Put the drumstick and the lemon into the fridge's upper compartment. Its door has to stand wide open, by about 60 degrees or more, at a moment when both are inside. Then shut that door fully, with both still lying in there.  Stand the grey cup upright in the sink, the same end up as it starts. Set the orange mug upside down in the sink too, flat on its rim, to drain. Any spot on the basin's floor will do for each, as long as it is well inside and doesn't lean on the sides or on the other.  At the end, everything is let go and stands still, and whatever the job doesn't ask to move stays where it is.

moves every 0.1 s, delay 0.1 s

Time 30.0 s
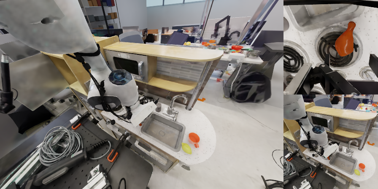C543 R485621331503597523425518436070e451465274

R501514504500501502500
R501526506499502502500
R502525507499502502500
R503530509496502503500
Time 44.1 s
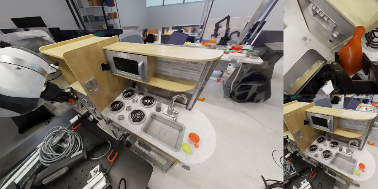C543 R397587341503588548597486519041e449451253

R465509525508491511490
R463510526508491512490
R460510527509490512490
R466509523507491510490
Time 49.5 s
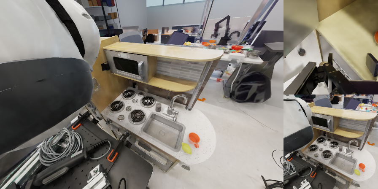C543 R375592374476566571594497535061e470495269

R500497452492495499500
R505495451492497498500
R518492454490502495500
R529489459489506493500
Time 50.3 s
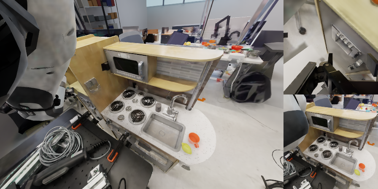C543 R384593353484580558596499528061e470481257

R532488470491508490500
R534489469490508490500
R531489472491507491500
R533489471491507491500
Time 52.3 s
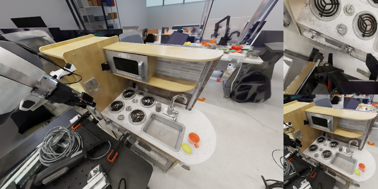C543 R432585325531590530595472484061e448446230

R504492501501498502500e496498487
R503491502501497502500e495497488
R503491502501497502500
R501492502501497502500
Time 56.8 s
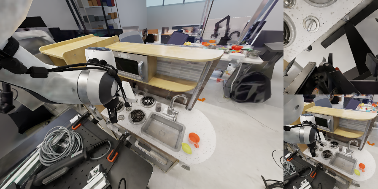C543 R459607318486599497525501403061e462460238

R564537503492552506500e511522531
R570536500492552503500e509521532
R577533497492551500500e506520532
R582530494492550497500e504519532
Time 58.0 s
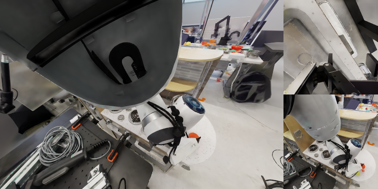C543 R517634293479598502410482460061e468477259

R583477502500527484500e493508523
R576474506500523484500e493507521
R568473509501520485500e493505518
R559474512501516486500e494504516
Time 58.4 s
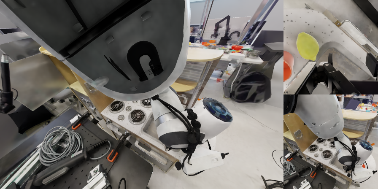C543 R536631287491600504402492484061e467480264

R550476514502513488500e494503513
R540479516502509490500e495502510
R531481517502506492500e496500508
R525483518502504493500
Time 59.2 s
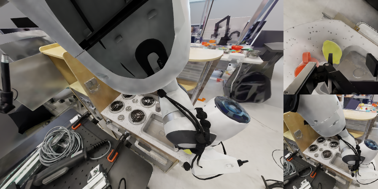C543 R546628285499600504400499496061e466481267

R516485517502502495500
R510490511501501497500
R504494504
R501497499
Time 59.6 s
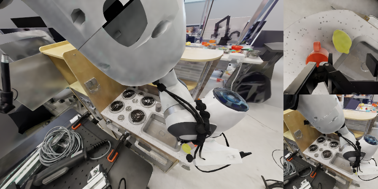C543 R551625290503600505400504497061e465481268

R499498497
R498499498
R498499499
R497499499
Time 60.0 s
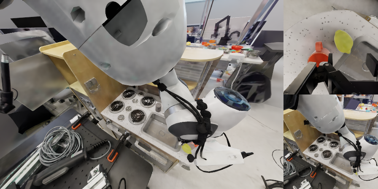C543 R551625290504600505400504498061e465481268

R497499499
R497499499
R497499499
R497499499
R497499500
R498498500
R499498500
R499498500
hold
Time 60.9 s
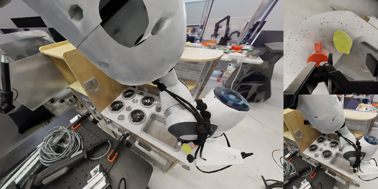C543 R551625289504600505400504498061e465481268

hold
hold
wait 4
R504509496501502502500
R508518492502505504500
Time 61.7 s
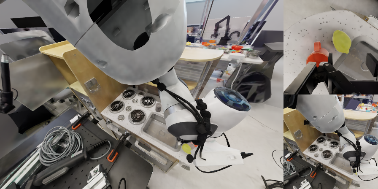C543 R551624289503600505400503498061e465481268

R508532494502505504500
R509545497501504503500
R509548503501502502500
R508546507
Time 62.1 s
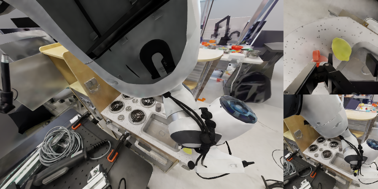C543 R550630286500600506400500501061e468484266

R509537509
R511529509
R512520507
R512515506
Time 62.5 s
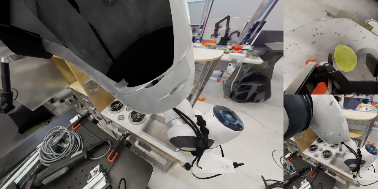C543 R550638287499600506400499501061e470491266

R511511505
R510510505
R508510504501502499460
R508510504501502499460
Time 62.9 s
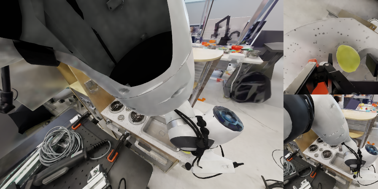C543 R551639287499600506400499501059e471493266

R506510503500502499460
R505508502500501499460
R503506501500501500461
R501506500499501500461
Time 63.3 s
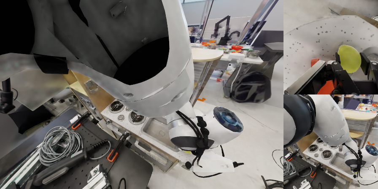C543 R553640288500600507400500502039e471494267

R500506499499500500461
R499506499
R499506498
R498506498
R498506498
R498502498
R497498498
R496490497
R495483497
R494470496
R492458495
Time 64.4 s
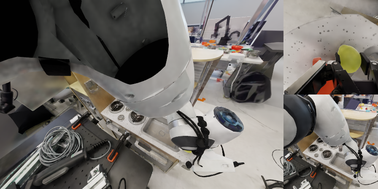C543 R553640289500600508400500502038e471494267

R489443494
R484432493
R481443493
R479457493499500503490
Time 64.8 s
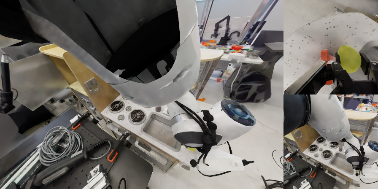C543 R556630289503600508400503502038e469489266

R478472492499500503490
R480482492498500503490
R482486493498500503490
R484485494498500502490
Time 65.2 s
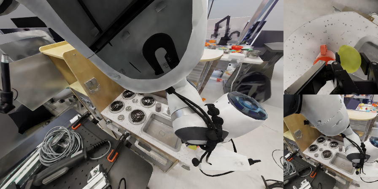C543 R554625288502600508400502503038e467483266

R486485496
R488487496
R491492496
R495497496
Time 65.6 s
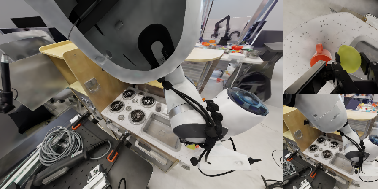C543 R551621288501600507400501503038e466479266

R498501497
R501504499
R502504500
R503503501
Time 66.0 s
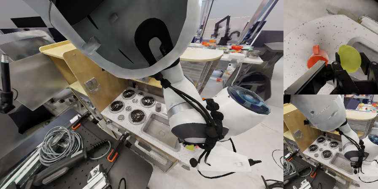C543 R549620287500600507400500503038e465477266

R504503502
R504503502
R504503502
R504503502
R504503502
R504503502
R502503502500499500490e502504499
R496504504500496501490e502501497
R487504508501493502490e502498495
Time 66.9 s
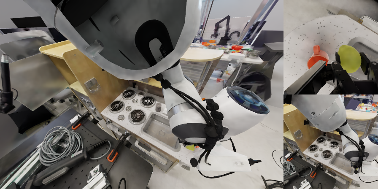C543 R550621287500600506400500502038e465478266

R477504513501489504490e502494491
R467503516502484505490e501490487
R457501519502479506490e500485483
R448496523503474506490e499479480
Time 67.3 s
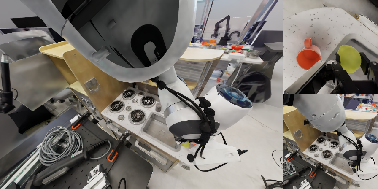C543 R545624291496600505400497491038e466478265

R441488527504469506490e496473476
R435479532505464505490e493467474
R431471535506459503490e490463472
R428464536506455501490e487460471
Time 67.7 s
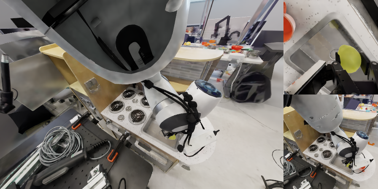C543 R530625302489599505408492463038e466475261

R426458536506451499490e484458470
R425453535507448496490e481457470
R424449533507446494490e478456470
R424447529507443491490e475456470
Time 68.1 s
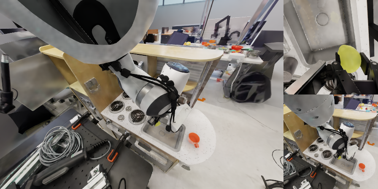C543 R511616317487599505435495424038e464468254

R424446525506442488490e472456471
R425447520506440486490e469457473
R425449514505439484490e465457475
R427453507504439483490e463459477
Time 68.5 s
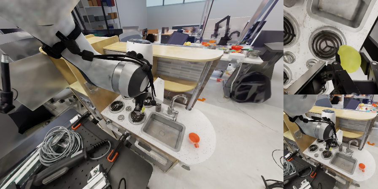C543 R491601330496600506486505401038e459458247

R428458500502440481490e460460480
R430464493500441480490e459462482
R433471487498443480490e457464485
R436478482497445480490e457467489
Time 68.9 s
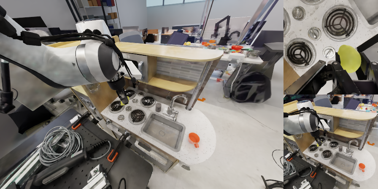C543 R471589336510599511544506411038e452450242

R441485477496448481490e457469492
R445491473495451482490e458472494
R451496471493455483490e459475497
R456500469493459485490e461478499
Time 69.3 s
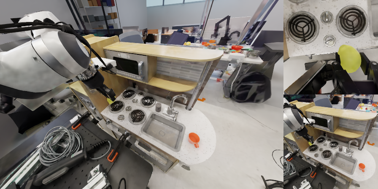C543 R455583335522596518582492443038e444444239

R462503470493464487490e464481501
R469506471493470489490e468484502
R475507473493476492490e473487503
R482507477494483495490e478489503
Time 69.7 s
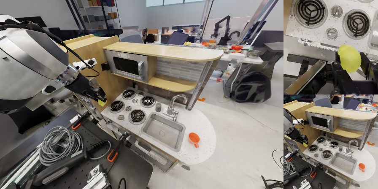C543 R445582330528593522594479472038e437440238

R488506481495489497490e482492502
R492505484496493499490
R493505485497494499490
R493505486497495500490
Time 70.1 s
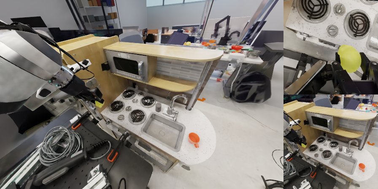C543 R443583329530593523595474480038e435439239

R493506486497495500490
R494505488497497500490
R497503492
R498501496
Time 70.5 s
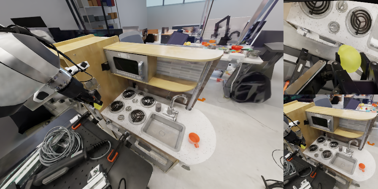C543 R441584326529593522595474484038e433438239

hold
hold
hold
hold
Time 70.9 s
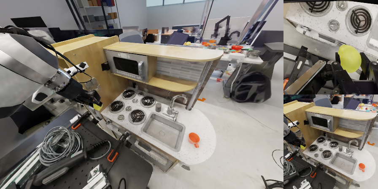C543 R441584325530593522595473485039e431437239

hold
hold
R488501504501496501490
R475501507502491501490
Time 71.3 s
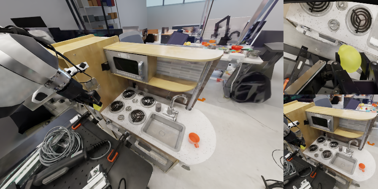C543 R441584325529593521595474485039e431437239

R462503511502487502490
R453504513503484502490
R451504514504484502490
R451505516505484504490
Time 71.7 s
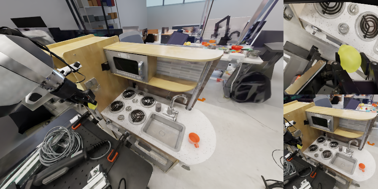C543 R431584327525593526597475497039e431438241

R451506517506485506490
R452507518506486507490
R452507522508487508490
R452507526509487509490
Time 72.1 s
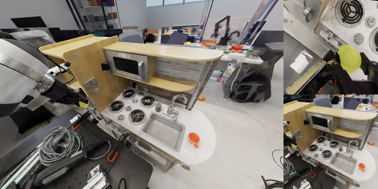C543 R418585331518593533597477513039e435440244

R451507529509488510490
R451508531510488512490
R452509533510489513490
R458510530509491512490
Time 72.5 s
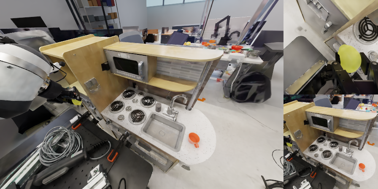C543 R404586337505591542595483526039e445446248

R458511531509491513490
R456512532510491513490
R463511528508493511490
R460513528508493512490
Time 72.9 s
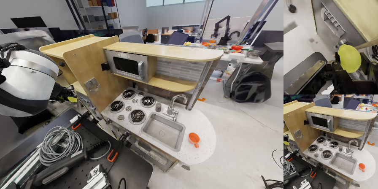C543 R394586344491587549593489536039e455456252

R458513530508492512490
R462513527508493511490
R459514529508492512490
R456514530508491513490
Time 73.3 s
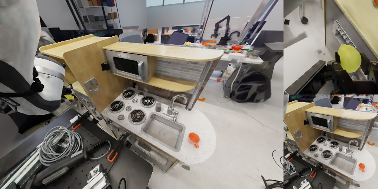C543 R384587351479581554590494544039e463468257

R456514530508491513490
R461513538509494514490
R467511544509497514490
R475511539507499513490
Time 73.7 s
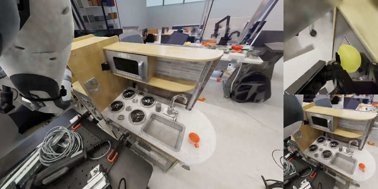C543 R375587359467574559586497551038e468481263

R485509539506503512490
R493508539505505510490
R501506541505509509490
R506505544505512509490e508556503
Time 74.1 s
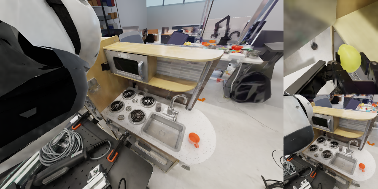C543 R374587370463567565587501549038e471494266

R508507544505516507490e507557502
R509510543504519506490
R507514536503521505490
R506517530503521505490
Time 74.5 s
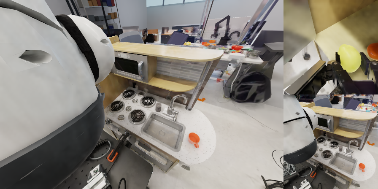C543 R379587382470562572593502537038e473504266

R503517523502518504490
R501516518502516504490e494520514
R498514514501512503490e492508516
R497512511501510502490
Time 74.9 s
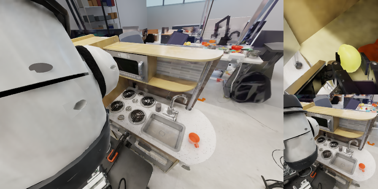C543 R382589388480561577597503523038e473511266

R495511509501507501490
R494509506501505501490
R494508505501504501490
R494508504501503501490
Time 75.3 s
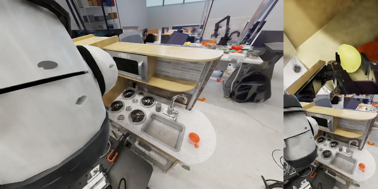C543 R383590390483560578598504518038e472512268

R494508504501503501515
R494508503500503501515e494498511
R495508502500502501515e495498509
R497506500500501500509
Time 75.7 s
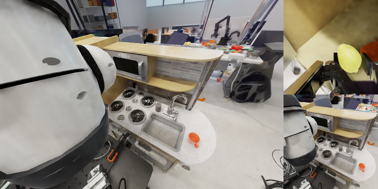C543 R381591391485559579599504516049e472512269

R501503499
R503501499
R503499499
R503499498
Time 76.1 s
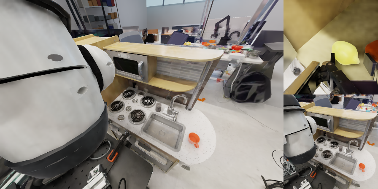C543 R381592391485559579599504515053e471512271

R502499498
R502499498
R501498498
R499498496499498501500
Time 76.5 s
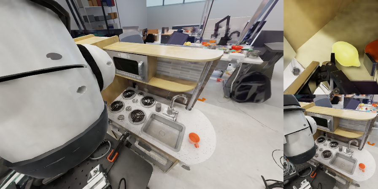C543 R381593391486559579599504515053e471512271

R497497494499497501500
R495496491499495501500
R493496489499493502500
R491494484498490502500
